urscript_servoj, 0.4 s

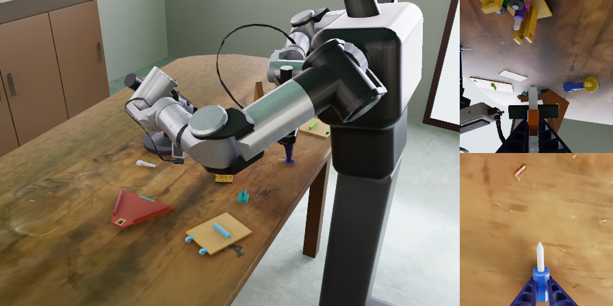R joints -74 -40 81 -127 -67 85 1, 192 -64 15, 1 0 -100, 23 -97 0, 11. L joints -48 58 -32 -86 113 79 -30, 372 104 140, -14 -70 -70, 98 -1 -18, 9. Camera -241 1130 788, 40 -76 -51, -88 -47 0
servoj([-1.2843, -0.6955, 1.4159, -2.2152, -1.1663, 1.4913, 0.0253]) # right
rq_move(228) # right
servoj([-0.8343, 1.0101, -0.5662, -1.5082, 1.9753, 1.3791, -0.5214]) # left
rq_move(233) # left

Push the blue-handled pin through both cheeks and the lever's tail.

servoj([-1.3197, -0.7371, 1.3365, -2.2338, -1.2662, 1.4864, -0.0208]) # right
rq_move(255) # right
servoj([-0.8422, 1.0656, -0.6358, -1.7291, 1.8052, 1.2663, -0.8284]) # left
rq_move(255) # left
